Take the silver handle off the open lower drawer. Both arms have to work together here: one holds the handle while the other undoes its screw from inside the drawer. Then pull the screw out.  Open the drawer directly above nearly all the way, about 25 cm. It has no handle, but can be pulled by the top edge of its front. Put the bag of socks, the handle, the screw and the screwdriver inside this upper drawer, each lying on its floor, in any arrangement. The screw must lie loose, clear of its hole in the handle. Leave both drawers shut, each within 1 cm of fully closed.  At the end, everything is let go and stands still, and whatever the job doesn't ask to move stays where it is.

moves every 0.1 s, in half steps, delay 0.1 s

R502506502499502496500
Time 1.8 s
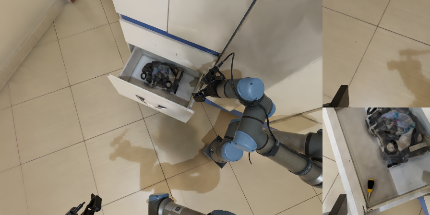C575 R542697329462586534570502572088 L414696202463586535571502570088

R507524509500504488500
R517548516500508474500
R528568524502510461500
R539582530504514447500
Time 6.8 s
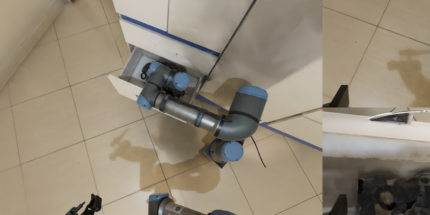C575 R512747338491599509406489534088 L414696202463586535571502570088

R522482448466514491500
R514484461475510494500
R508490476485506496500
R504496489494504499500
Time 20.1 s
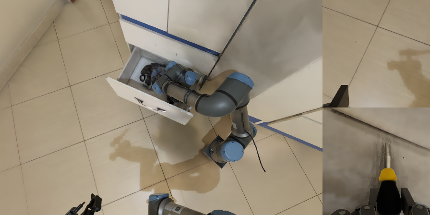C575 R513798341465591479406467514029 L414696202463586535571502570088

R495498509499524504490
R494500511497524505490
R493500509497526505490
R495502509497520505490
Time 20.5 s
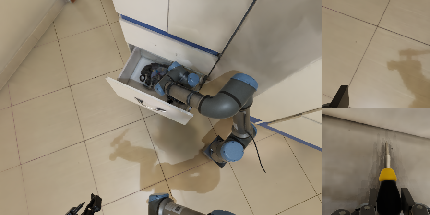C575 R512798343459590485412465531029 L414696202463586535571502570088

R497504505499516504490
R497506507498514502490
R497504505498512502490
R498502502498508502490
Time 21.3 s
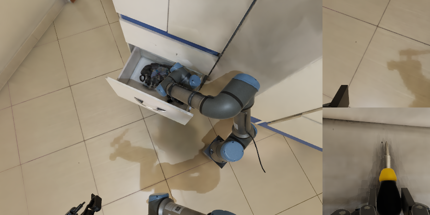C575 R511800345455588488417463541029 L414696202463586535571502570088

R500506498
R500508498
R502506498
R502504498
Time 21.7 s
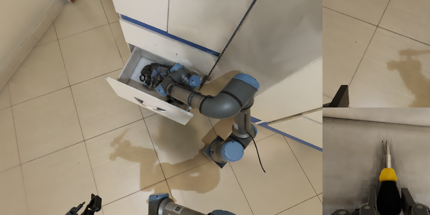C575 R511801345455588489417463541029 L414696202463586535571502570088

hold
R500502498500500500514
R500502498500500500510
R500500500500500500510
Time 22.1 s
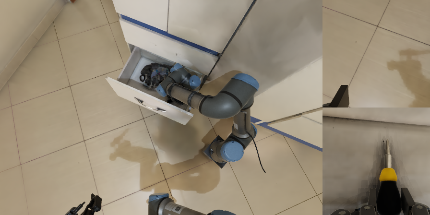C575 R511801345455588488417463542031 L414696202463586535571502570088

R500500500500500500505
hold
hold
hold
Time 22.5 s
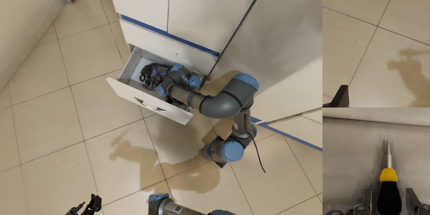C575 R511801345455588488417463541038 L414696202463586535571502570088

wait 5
R500500500494502489500
R500502502488506478500
R500504502483508470500
R502506502483506470500
R502506500485506472500
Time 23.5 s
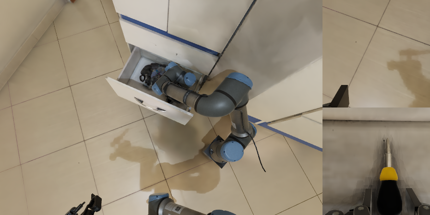C575 R511802345468593482414480547038 L414696202463586535571502570088

R500506500488504474500
R500504500491504481500
R500502502489504480500
R504500499486506476500
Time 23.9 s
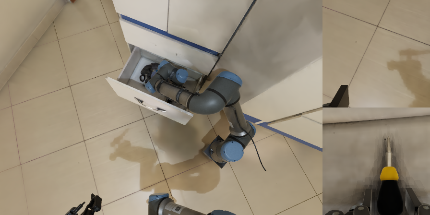C575 R512803345481595476414496550038 L414696202463586535571502570088

R502500500489504481500
R502500500495502493500
hold
hold
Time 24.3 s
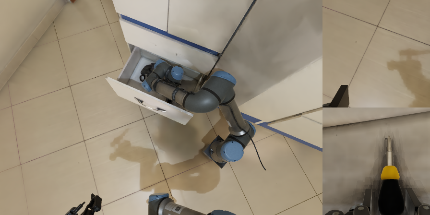C575 R512803345488595472415505552038 L414696202463586535571502570088

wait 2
R498500502
R497500505
R498500502500500500462
R500500500500500500462
R500500500500500500463
R500500500500500500473
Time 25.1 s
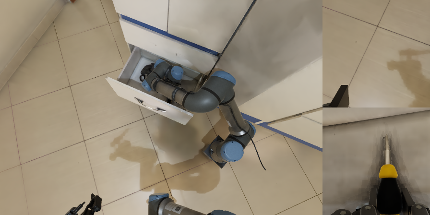C575 R512803345488595472415505552027 L414696202463586535571502570088

R500500500500500500473
R500500500500500500473
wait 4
R507490503502500498490
R511480504
R515470508
R509478507
R516486510506498497490
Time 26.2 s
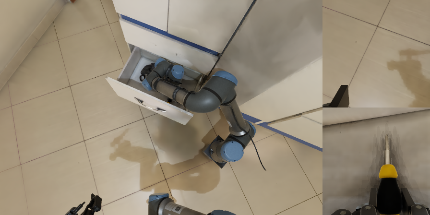C575 R513800346489595472415506552027 L414696202463586535571502570088

R522492511510496496490
R532492511511494494490
R530492511511494494490
R524494510507496495490
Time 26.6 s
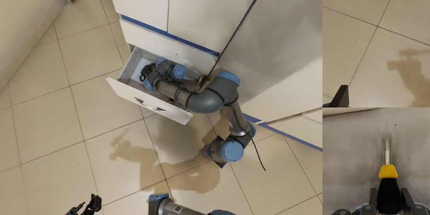C575 R518798348493597477414506550027 L414696202463586535571502570088

R524494510508496497490
R526494510509496494490
R532492513511494494490
R531492515511494494490
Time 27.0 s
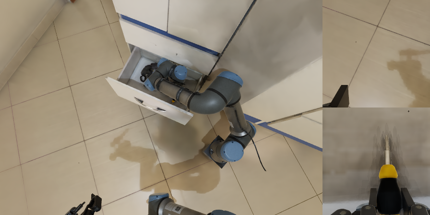C575 R523798350497598482412506548027 L414696202463586535571502570088

R524494512510496496490
R526494512509496494490
R528494512509496494490
R530494513511494494490
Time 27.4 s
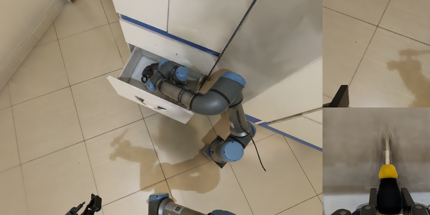C575 R528797352501599487411507545027 L414696202463586535571502570088

R530494513511494494490
R522496511507496495490
R515506508506498497490
R511516508504498497490
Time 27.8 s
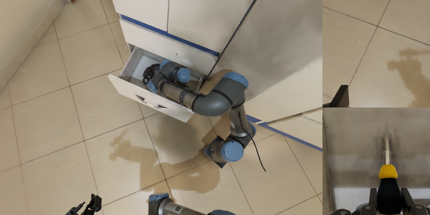C575 R532797353504600492410507543027 L414696202463586535571502570088

R509522507
R505520507
R503520504
R503522504
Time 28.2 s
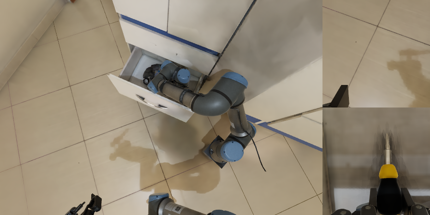C575 R533800354505600493410507543027 L414696202463586535571502570088

R502516502
R500510502
R500506502
hold
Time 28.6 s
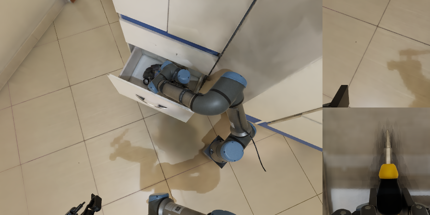C575 R534802354505600493410507543027 L414696202463586535571502570088

hold
R500490502
R500478502
R500468502
R498466502
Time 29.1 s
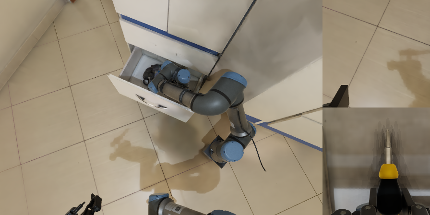C575 R534799354505600493410508543027 L414696202463586535571502570088

R498466502
R498466502
R496478503
R498490502
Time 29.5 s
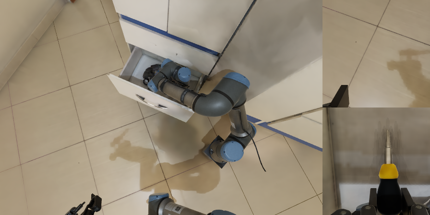C575 R534794354505600493410508543027 L414696202463586535571502570088

R498498502
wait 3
R499494504504502499490
R500486514513502494490
R498470527526506486490
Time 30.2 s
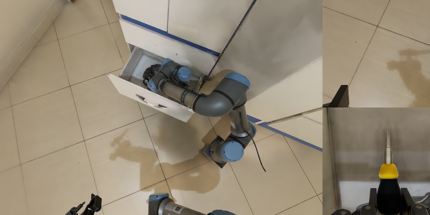C575 R534793355506600496410507544027 L414696202463586535571502570088

R496452541539508480490
R489432548549510478490
R480412556558510481490
R472396555562512484490
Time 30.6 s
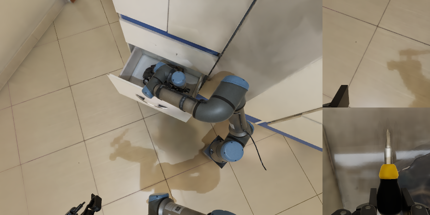C575 R532782364520595524414505550027 L414696202463586535571502570088

R466382552563512490490
R462380544560510497490
R461388533553506502490
R467408521543504503490
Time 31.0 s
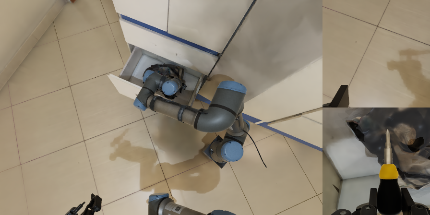C575 R526761372526578556417488555027 L414696202463586535571502570088

R478438512527502504490
R488470504512502502490
R496492501
hold
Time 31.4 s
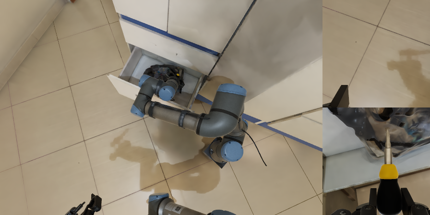C575 R523753374526572565418480554027 L414696202463586535571502570088

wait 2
R496500503502500502490
R488494514514504510490
R474482530528510522490
R462468542542516536490
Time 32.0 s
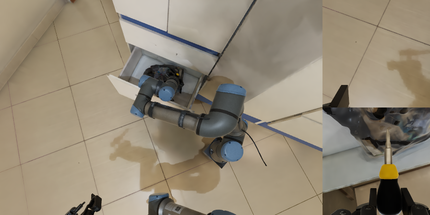C575 R522753375524569568420474554027 L414696202463586535571502570088

R455452550554522546490
R451438548564526559490
R454426544569530568490
R462418530571532578490
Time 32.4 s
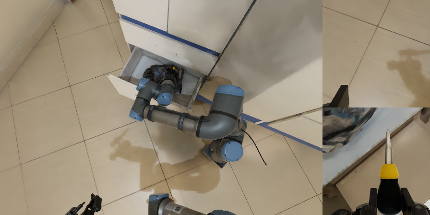C575 R512742385516544588447428545027 L414696202463586535571502570088

R474410516572534586490
R486410500573534592490
R499416484572532594490
R513428470567530593490
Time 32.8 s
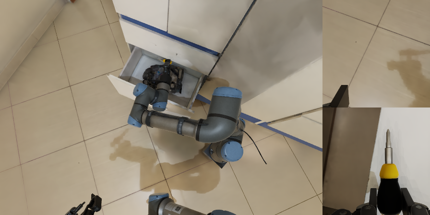C575 R509728387520514597497401515027 L414696202463586535571502570088

R523444456562528587490
R529460451556528582490
R528476449548524571490
R527486453540520559490
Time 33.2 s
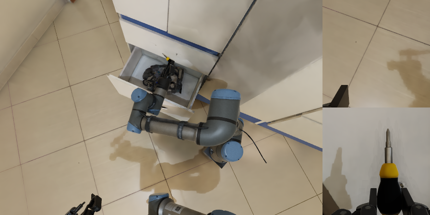C575 R513718378539490592553421469027 L414696202463586535571502570088

R520492462529514544490
R512500476519510527490
R504502489508504513490
hold
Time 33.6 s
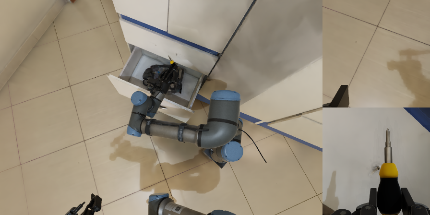C575 R516717373548487587565439455027 L414696202463586535571502570088

hold
hold
hold
R506498499500502502490
R526490498506508513490
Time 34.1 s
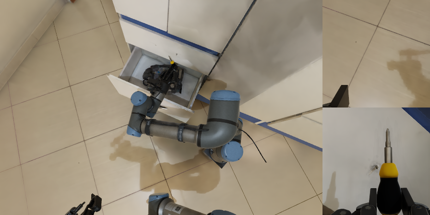C575 R516717373548487587565439455027 L414696202463586535571502570088

R556480493517516530490
R589474488528524546490
R614474478538534559490
R636476466545542570490
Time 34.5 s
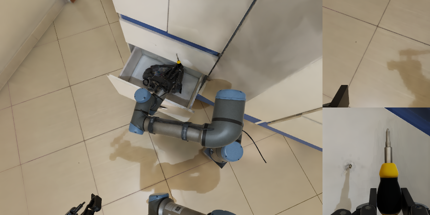C575 R527714371560488579570459441027 L414696202463586535571502570088

R648486452553552579490
R652500439560558586490
R646518424565566589490
R630534413567574591490
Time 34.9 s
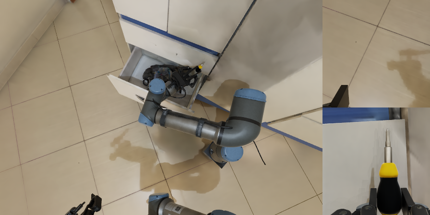C575 R553712362585502552551517416027 L414696202463586535571502570088

R608550404567582591490
R577560401567588591490
R547562403564592587490
R512558411560594584490
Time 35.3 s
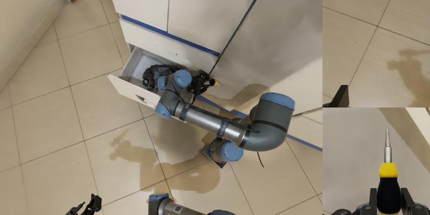C575 R572723343588547509472566430027 L414696202463586535571502570088

R484550424551596581490
R459536436545594578490
R444516450536590573490
R433496462527584569490
